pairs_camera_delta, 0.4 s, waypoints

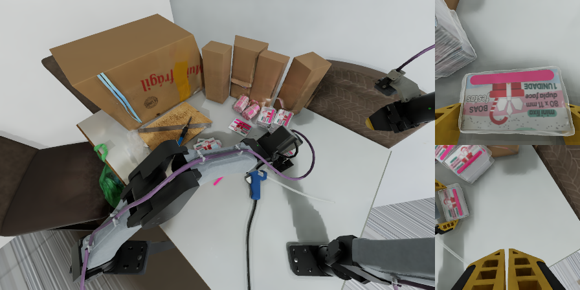R 426 -62 416, -13 16 98, 94 -28 17, 0. L 235 24 591, 57 -3 82, 49 81 -31, 92. Camera 547, 0 -51 -86

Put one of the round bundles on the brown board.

R: position x=+0 y=+0 z=+0 | L: position x=-25 y=-32 z=-57 rotation rx=+0.2 ry=+1.4 rz=-2.8 grip=+1
